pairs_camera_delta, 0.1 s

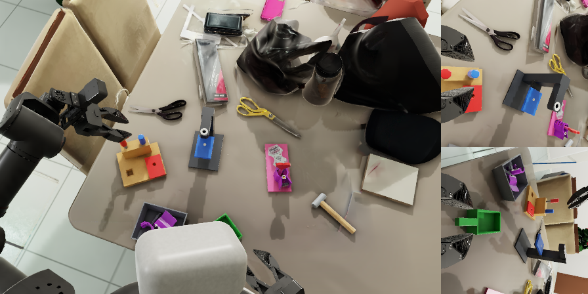R 81 308 1047, -55 -49 68, 81 -53 26, 37. L -274 -55 1103, 57 16 81, 32 86 -39, 39. Camera 1164, 1 -42 -91

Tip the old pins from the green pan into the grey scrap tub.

R: position x=+5 y=-3 z=-15 rotation rx=+0.3 ry=+0.0 rz=+0.3 grip=+1 | L: position x=+0 y=+0 z=+0 rotation rx=+0.1 ry=+0.0 rz=+0.0 grip=+1
